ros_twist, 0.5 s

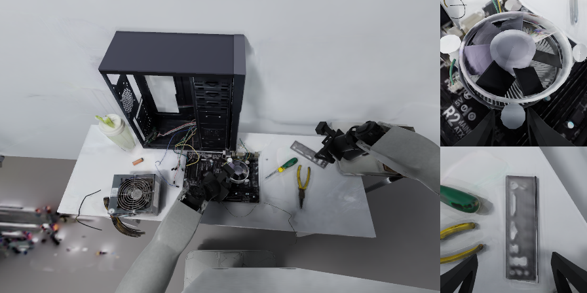R 533 -341 91, 22 30 -93, 80 -60 -1, 70. L 421 33 33, 49 -53 -69, -74 -67 -1, 31. Base. Head 0 64. Camera 160 62 864, 45 0 -89, 0 -100 0

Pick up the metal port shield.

right_twist: {linear: {x: 0.021, y: -0.012, z: -0.066}, angular: {x: -0.06, y: 0.07, z: -0.02}}
right_gripper: {position: 0.072}
left_twist: {linear: {x: -0.042, y: 0.049, z: 0.077}, angular: {x: 0.01, y: -0.01, z: 0.00}}
left_gripper: {position: 0.032}
cmd_vel: {linear: {x: 0.000, y: 0.000}, angular: {z: 0.000}}
head: {pan: 0.00, tilt: 0.00}
